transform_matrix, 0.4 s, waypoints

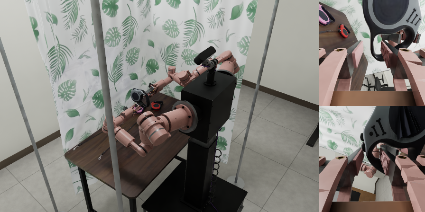R 404 -23 307, -4 100 9, 34 10 -94, 31. L 421 28 234, 6 -99 -9, -37 -10 92, 34. Camera -590 1210 1295, 48 -67 -56, -81 -58 0
right matrix: 0.940 0.339 -0.043 0.404 0.011 0.096 0.995 -0.023 0.342 -0.936 0.087 0.307; gripper: 0.031
left matrix: 0.928 -0.369 0.061 0.421 0.024 -0.104 -0.994 0.028 0.373 0.924 -0.087 0.234; gripper: 0.034

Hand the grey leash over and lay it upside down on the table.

right matrix: 0.938 0.343 -0.040 0.405 0.010 0.090 0.996 -0.025 0.345 -0.935 0.081 0.307; gripper: 0.000
left matrix: 0.927 -0.372 0.058 0.424 0.023 -0.100 -0.995 -0.004 0.375 0.923 -0.084 0.231
